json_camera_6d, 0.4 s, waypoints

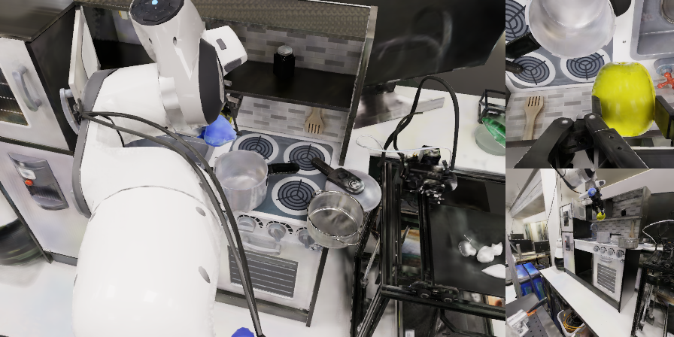R -76 -111 852, 11 26 96, -94 -27 19, 51. Camera 1294, 0 -69 -73
{"arm": {"position": [-0.076, -0.111, 0.852], "rotation": [-0.307, 0.927, -0.217, -0.945, -0.270, 0.187], "gripper": 0.051}}

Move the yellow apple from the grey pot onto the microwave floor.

{"arm": {"position": [-0.172, -0.195, 0.865], "rotation": [-0.077, 0.956, 0.284, -0.992, -0.102, 0.075], "gripper": 0.011}}
